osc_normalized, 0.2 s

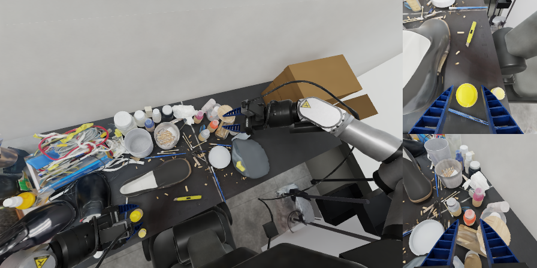R 418 -217 117, 31 67 -68, 91 -42 0, 40. L 196 191 45, 0 -71 -71, -100 0 0, 53. Camera 269 73 735, 19 -27 -94, -32 -93 20

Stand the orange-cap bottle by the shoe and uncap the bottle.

[0.003, -0.005, -0.004, 0.000, 0.000, 0.000, 0.19, 0.000, 0.000, 0.000, 0.000, 0.000, 0.000, -0.05]
